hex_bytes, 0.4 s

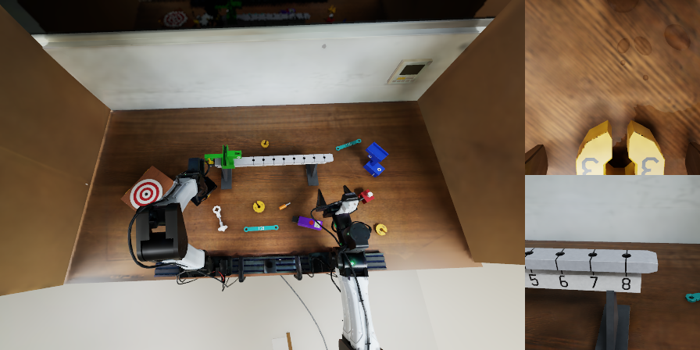R 244 729 210, -13 8 99, 99 4 13, 93. L -262 895 248, -10 99 11, 68 -1 73, 71. Camera 909, -1 94 35, 100 1 0

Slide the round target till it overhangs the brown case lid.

80080080080080080000080680B7F67FB8057FF3A6
